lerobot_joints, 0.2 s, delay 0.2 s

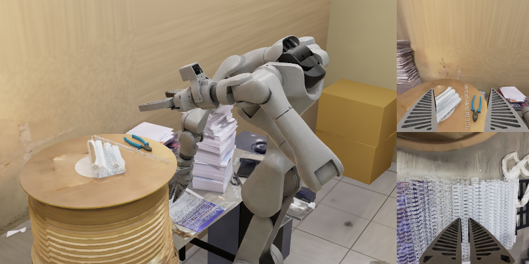R joints -9 -2 -124 -79 72 -54 -11, 469 24 41, 31 0 -95, 95 0 31, 15. L joints 139 8 -138 -167 -140 63 2, 272 337 638, 95 1 -33, 2 -100 2, 119. Camera -740 1489 1255, 53 -73 -43, -81 -59 0
{"right_j1.pos": -8.8, "right_j2.pos": -1.8, "right_j3.pos": -124.2, "right_j4.pos": -78.8, "right_j5.pos": 72.0, "right_j6.pos": -53.6, "right_j7.pos": -11.2, "right_grip.pos": 13, "left_j1.pos": 139.2, "left_j2.pos": 8.1, "left_j3.pos": -137.8, "left_j4.pos": -167.4, "left_j5.pos": -139.7, "left_j6.pos": 63.2, "left_j7.pos": 2.2, "left_grip.pos": 99}

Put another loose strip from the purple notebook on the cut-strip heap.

{"right_j1.pos": -9.0, "right_j2.pos": -1.8, "right_j3.pos": -124.6, "right_j4.pos": -78.9, "right_j5.pos": 71.2, "right_j6.pos": -53.1, "right_j7.pos": -10.9, "right_grip.pos": 23, "left_j1.pos": 139.2, "left_j2.pos": 8.1, "left_j3.pos": -137.8, "left_j4.pos": -167.4, "left_j5.pos": -139.7, "left_j6.pos": 63.2, "left_j7.pos": 2.2, "left_grip.pos": 99}
